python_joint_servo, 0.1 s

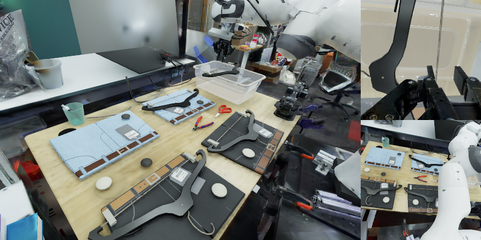R joints -5 72 -67 -50 60 103 46, 682 -451 209, 7 -12 -99, 99 -14 8, 33. Camera 308 608 481, 42 -71 -56, -83 -55 7
arm.servo_j([-0.087, 1.248, -1.163, -0.873, 1.049, 1.801, 0.808])
arm.gripper.move(0.033)

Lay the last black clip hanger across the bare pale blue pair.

arm.servo_j([-0.070, 1.283, -1.154, -0.910, 1.063, 1.876, 0.813])
arm.gripper.move(0.032)
